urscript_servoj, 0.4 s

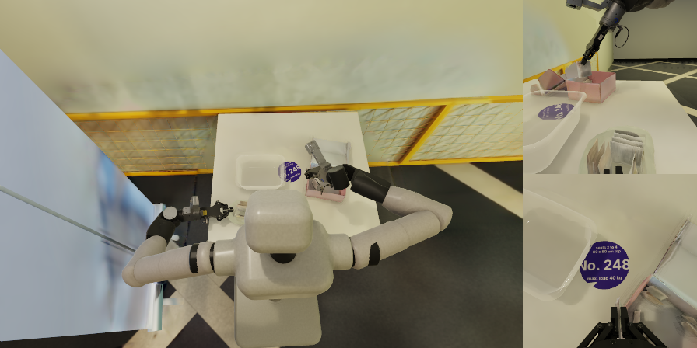R joints 67 70 -85 -124 105 36 -38, 422 -163 154, 52 26 -81, 42 -91 -2, 3. L joints 1 59 37 -76 -50 -38 -68, 290 193 67, 15 -97 -17, -99 -15 -1, 7. Camera -163 47 1290, 46 0 -89, -4 -100 -2
servoj([1.1690, 1.2240, -1.4767, -2.1670, 1.8364, 0.6299, -0.6643]) # right
rq_move(246) # right
servoj([0.0244, 1.0354, 0.6506, -1.3320, -0.8721, -0.6557, -1.1928]) # left
rq_move(231) # left

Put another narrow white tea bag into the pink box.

servoj([1.1449, 1.3708, -1.4798, -2.1643, 1.8149, 0.5818, -0.6395]) # right
rq_move(255) # right
servoj([0.0242, 1.0343, 0.6541, -1.3265, -0.8665, -0.6526, -1.1939]) # left
rq_move(229) # left
